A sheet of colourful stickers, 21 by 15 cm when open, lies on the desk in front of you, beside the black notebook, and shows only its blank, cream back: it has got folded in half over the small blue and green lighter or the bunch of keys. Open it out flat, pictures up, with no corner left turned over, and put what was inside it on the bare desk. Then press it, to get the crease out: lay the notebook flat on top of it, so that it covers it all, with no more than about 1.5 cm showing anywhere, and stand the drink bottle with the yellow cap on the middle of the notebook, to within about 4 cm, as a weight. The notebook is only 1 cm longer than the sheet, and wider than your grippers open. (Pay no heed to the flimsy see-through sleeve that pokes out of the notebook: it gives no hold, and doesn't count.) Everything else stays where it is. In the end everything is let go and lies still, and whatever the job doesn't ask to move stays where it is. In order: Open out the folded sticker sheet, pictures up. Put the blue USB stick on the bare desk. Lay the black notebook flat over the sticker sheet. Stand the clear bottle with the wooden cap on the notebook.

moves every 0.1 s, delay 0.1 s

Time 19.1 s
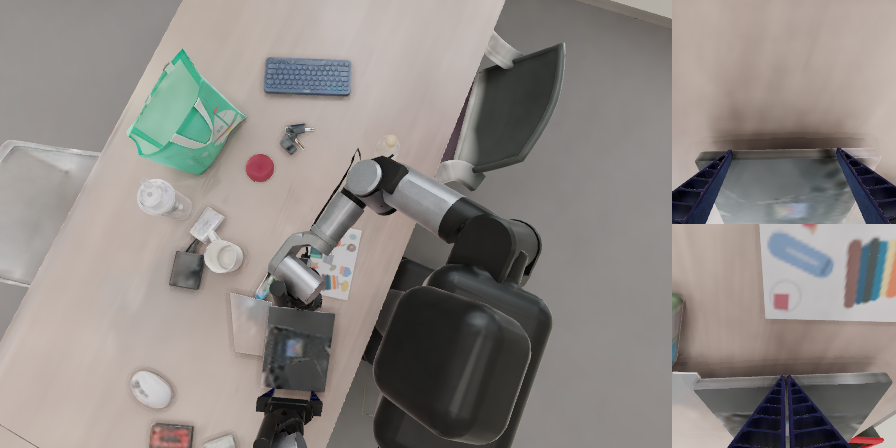C582 R479788229496596474599500485005e527705297 L474789172502599515400501509103e497693104

R523494530495501500500 L519493570506503500500
R522493528494501500500 L518492568505503500500
R522494529495501500500 L518492568506504500500
R522495529495500500500 L519492568506504500500
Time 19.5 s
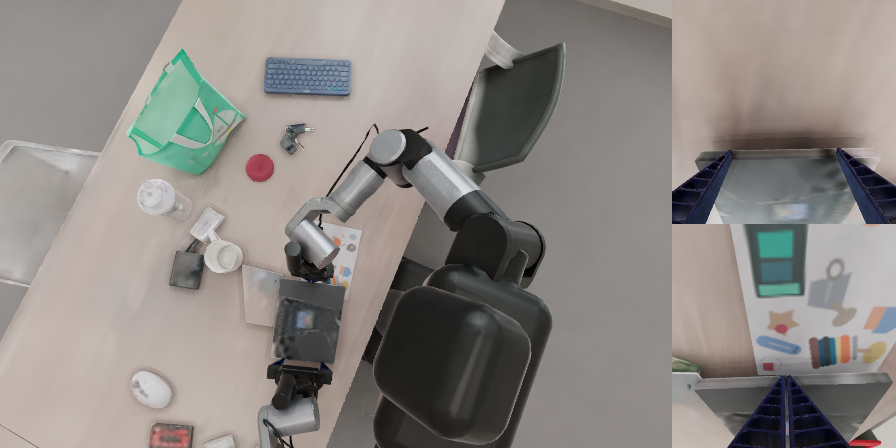C582 R488789249495596474598500482005e539701311 L481789192503599514401501511103e494707116

R521494528495500501500 L520493567506503500500
R520494528495501501500 L519493567506503500500
R520494527494501501500 L520493565505503500500
R519495528494502500500 L520493566505503500500
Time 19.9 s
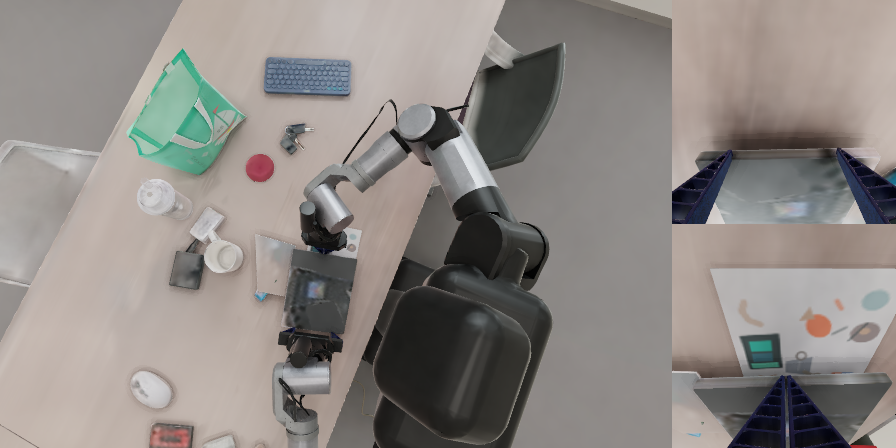C582 R498789272494596474598501480005e554695322 L490788215503599515401500514103e491720136

R518496525495502500500 L519493563505504500500
R516498523495502501500 L517493560506503500500
R510504507495501501500 L513500545506502499500
R505510494495501500500 L510505533505502499500
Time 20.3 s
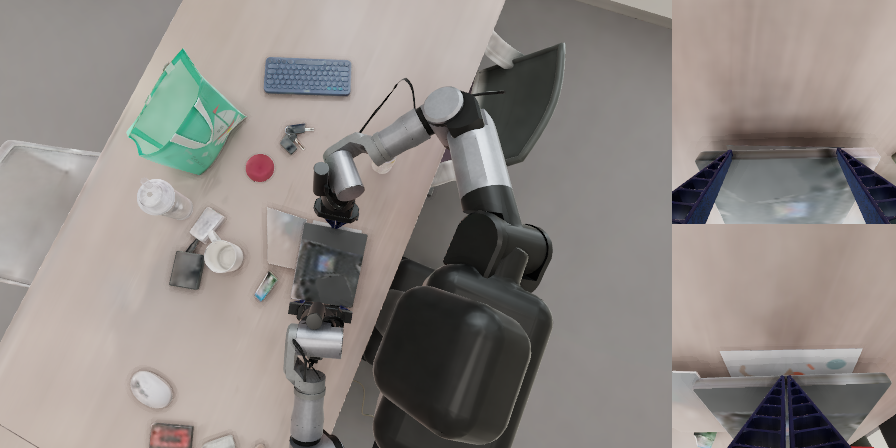C582 R505790288493596474597501478005e563690326 L495789231503599515401500517103e490725152

R500509484495500500500 L506505523505501499500
R500507482495499500500 L506502520506501499500
R499502479495499501500 L505498518506501500500
R500499479495500500500 L506494518505501499500
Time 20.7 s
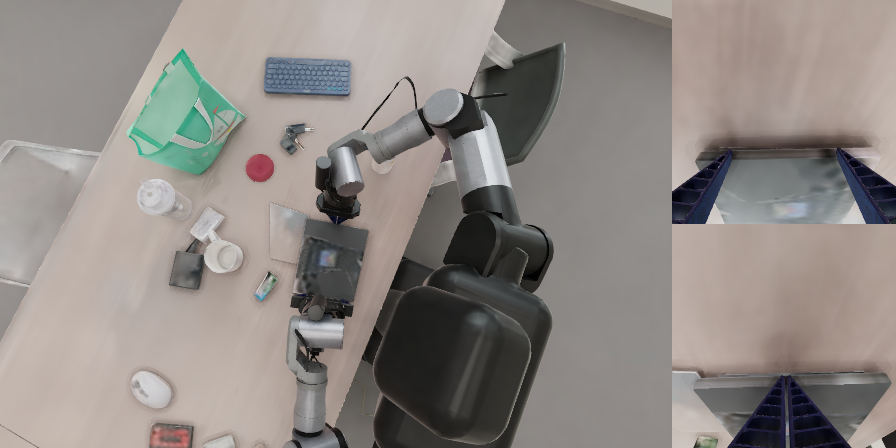C582 R505794289493596474597501477005e564691326 L495794233503599515401500517103e491726154

R499497479495499500500 L506493518505501499500
R499497479495499500500 L505492518506501499500
R499497479495499500500 L505492518506501499500
R499497479495499501500 L505492518506501500500
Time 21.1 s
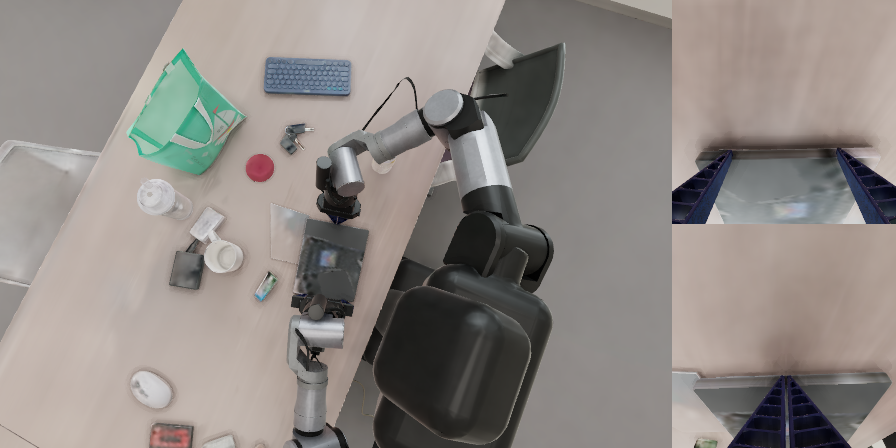C582 R505794289493596474597500477005e564692326 L496794233503599514401501517103e492726154

R499496479495499501500 L505492518506501500500
R499496479495499500500 L505492518506501499500
R499496479496499500500 L505491518506501499500
R500498486496499500500 L504494512506501499500
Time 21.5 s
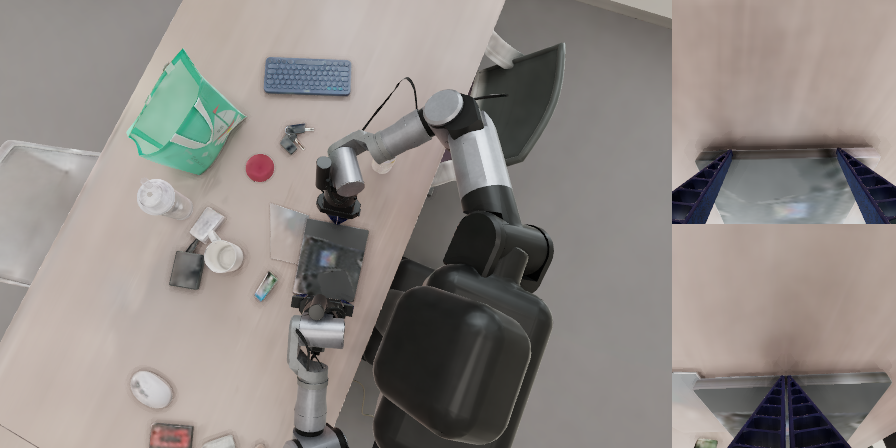C582 R505794289494596474597500477005e564692326 L496794233503599515401500517103e492726154

R501499493495498501500 L502498506506501499500
R502499499495500501500 L501498501505501499500
R502499505 L500498496503501500500
R502487508 L500486494
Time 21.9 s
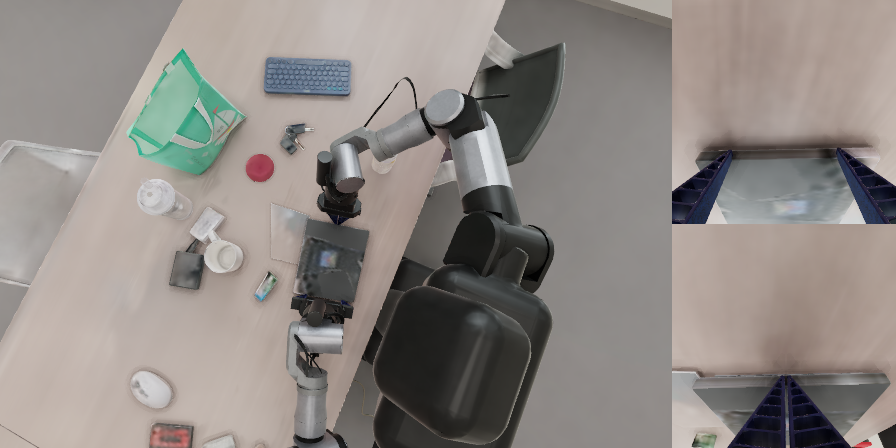C582 R506793289493595469598500478005e566690326 L496794232504598520402500518103e492725150

R502476510 L500476492
R505463513 L496470481
R507453516 L493470469
R512447522499498501500 L489475453
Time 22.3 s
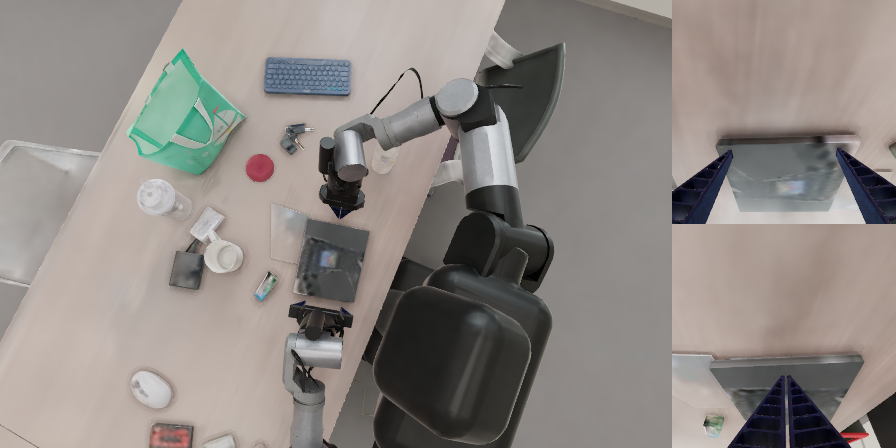C582 R508782293493595469597500477005e569683329 L494784226504598520402500518103e490722143

R515444524498497501500 L489478444
R517442528 L487480439
R519442527499499500500 L488480441
R521442531 L489483450
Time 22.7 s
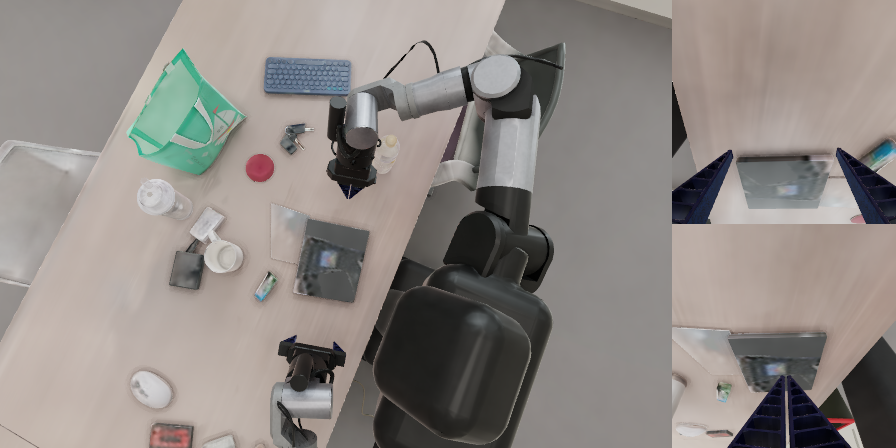C582 R514758303493594466598500480005e579666330 L489775203504598520402500518103e491710122

R523443535499499500500 L491487460
R523452538 L496493479
R523463537499500500500 L499498493
R524477536498499500533
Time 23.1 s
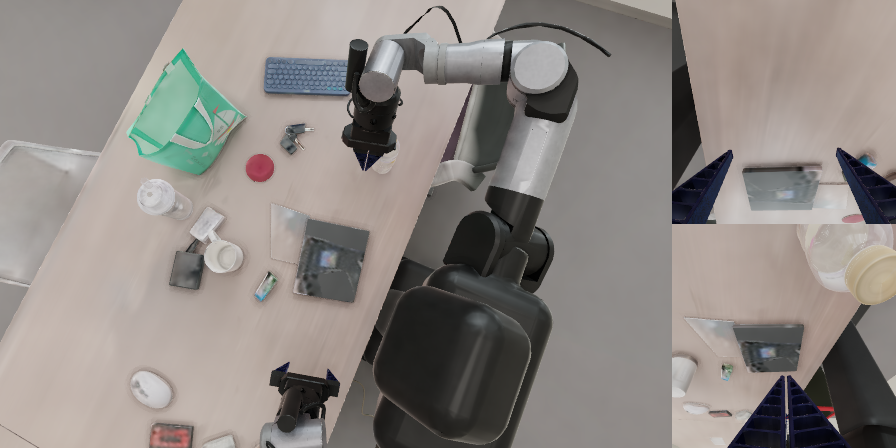C582 R524737317493593464598500482005e587651328 L485771189503598520402500518103e494697108

R524487537498500500533
R528501540497500500540
R531511545497499500540
R528515540497500499540
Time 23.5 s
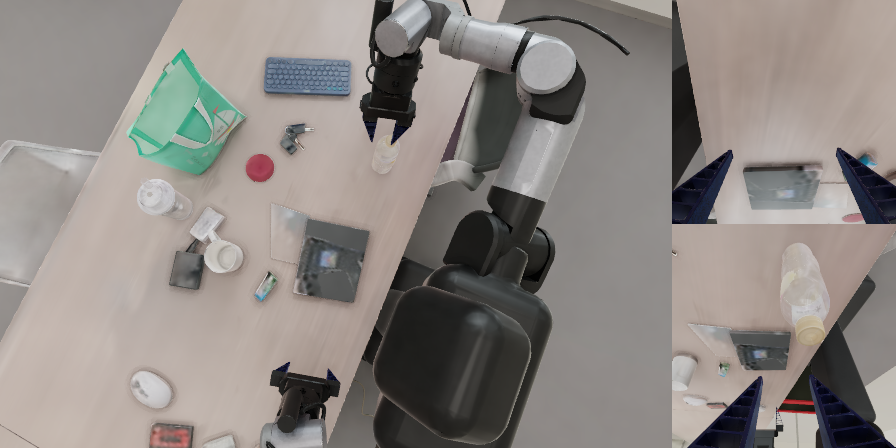C582 R536733334493591459599501486064e588650327 L486771189503598520402500518103e494697108

R523512534498501499539
R513507519499501500525
R505503506500501500510
hold
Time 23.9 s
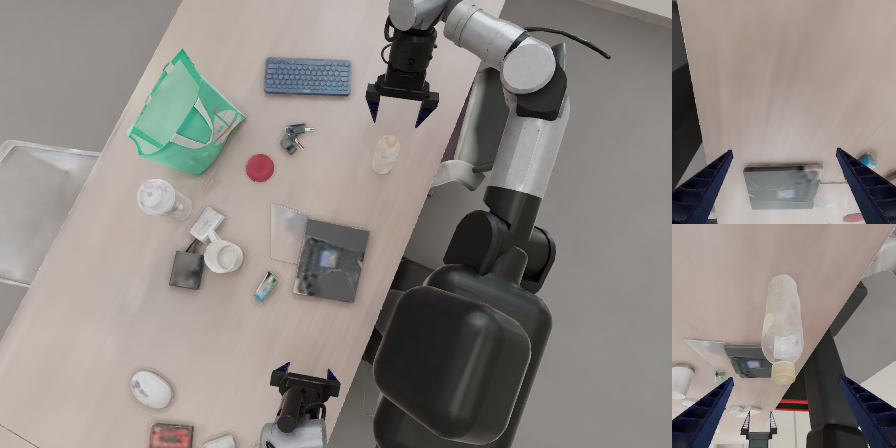C582 R542736343493590458599501485102e586656329 L486771189504598520402500518103e494697108

hold
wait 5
R497511495
R495521490
R496532483
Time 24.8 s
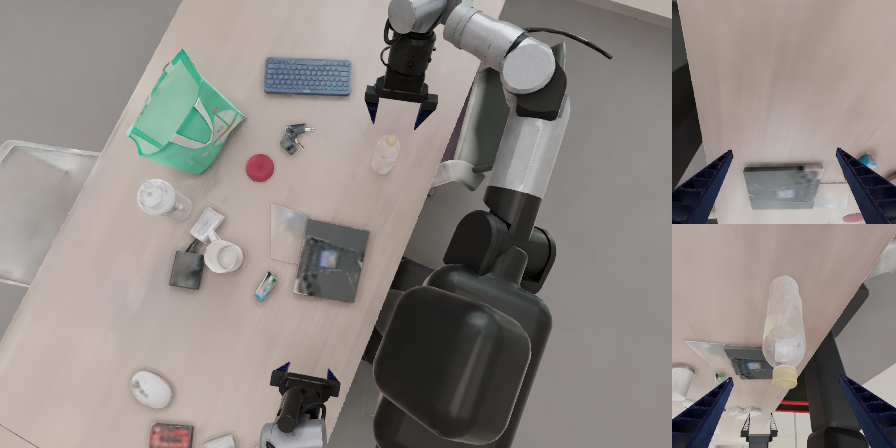C582 R542739342493591459599501485103e586656329 L486771189504598520402500518103e494697108

R498538480
R499538479
R499534481
R500524487499500499485
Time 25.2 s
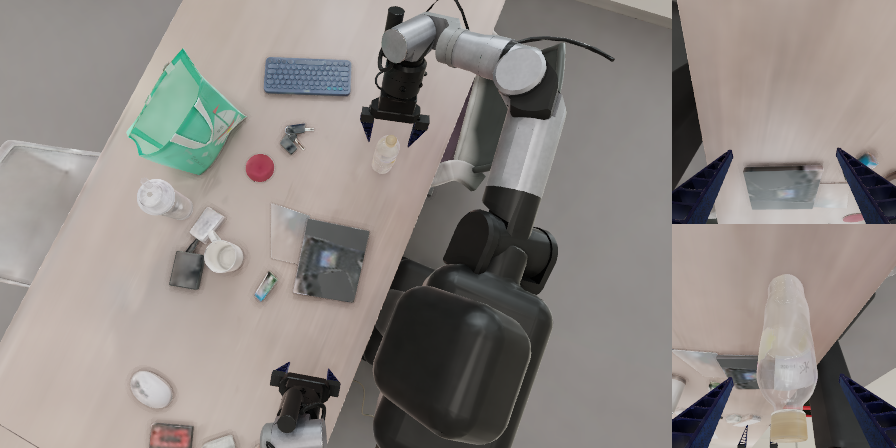C582 R540753335493591458599501485103e586660329 L486771189504598520402500518103e494697108

R501516491499500499485
R500508497500500500460
R500503498500500499460
R500501499500500499460
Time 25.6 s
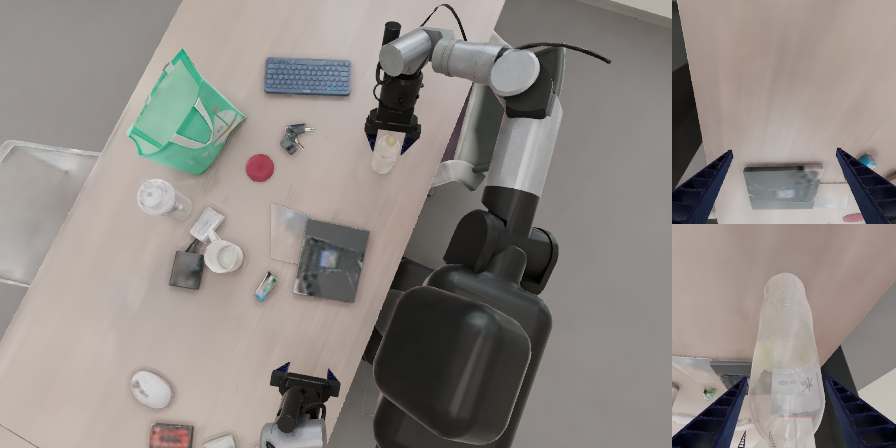C582 R540759333493591458599500485061e586662330 L486771189504598520402500518103e494697108

R500500499500499500460
R500500499499499500460
R500501499499500500460
hold
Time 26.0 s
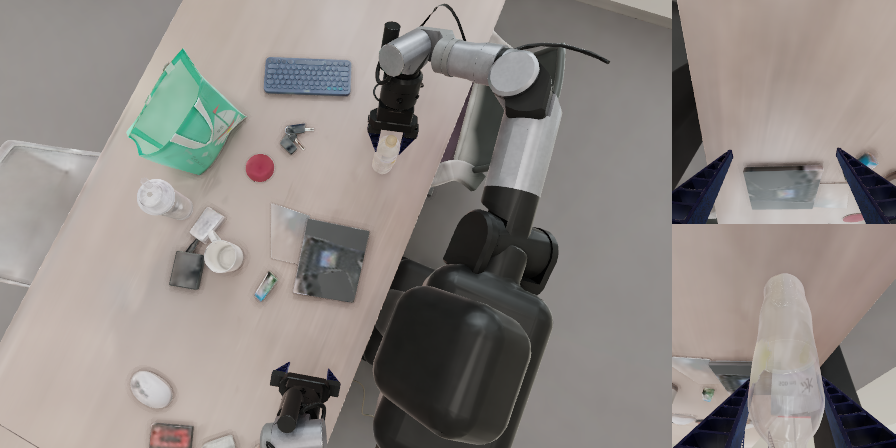C582 R540759332494590458599500486061e586663330 L486771189504598520402500518103e494697108

hold
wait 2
R499489499
R499477499
R496470494
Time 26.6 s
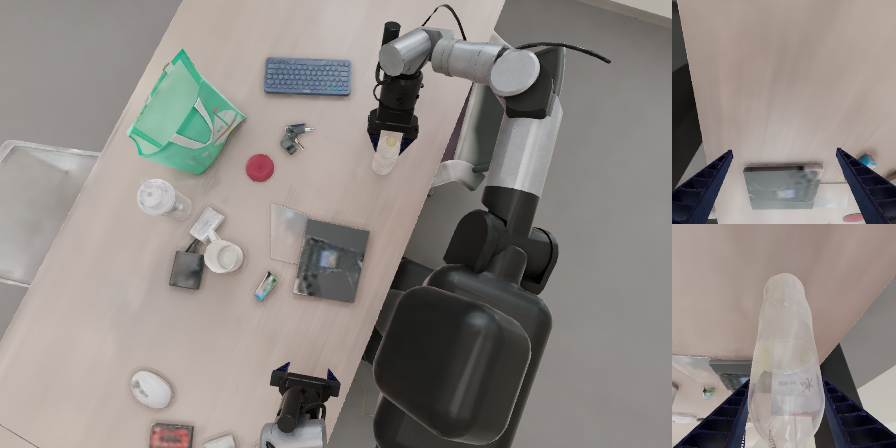C582 R541756332494590457599499485061e586660329 L486771189504598520402500518103e494697108

R490470487
R483481470
R477491459
R475496450
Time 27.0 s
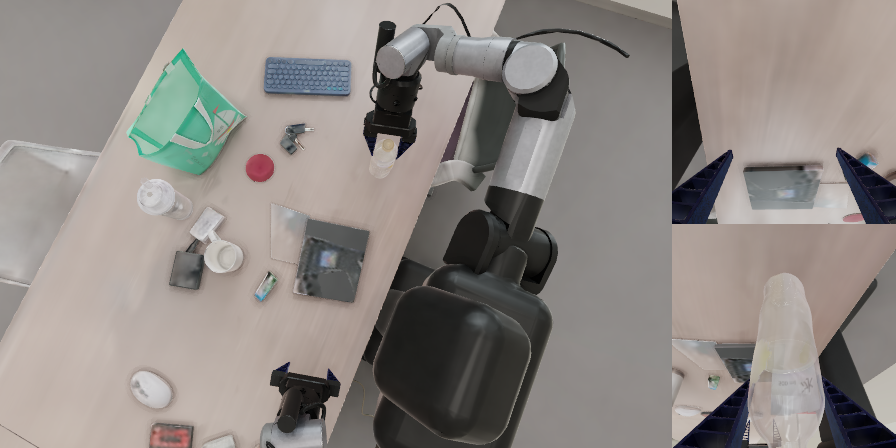C582 R535749324494590458599499484061e588655328 L486771189504598520402500518103e494697108

R474496450
R473496449
R472497448
R473497449
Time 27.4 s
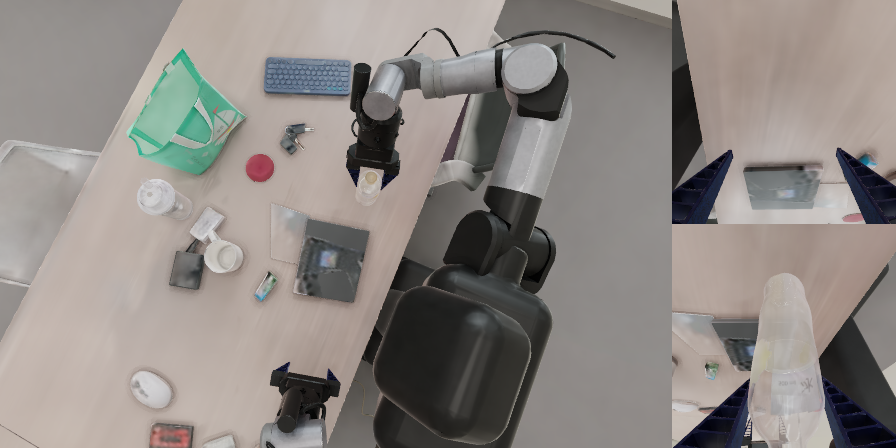C582 R525749303494590458599499484061e585656329 L486771189504598520402500518103e494697108

R473496449
R473496448
R472496449
R473497449
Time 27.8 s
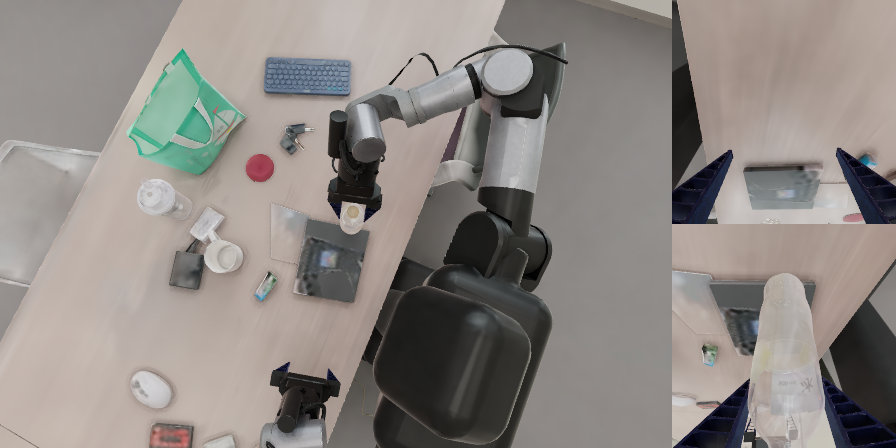C582 R512748280494590458599499484061e575665330 L486771189504598520402500518103e494697108

R474497450
R478501456
R480504463
R489513479
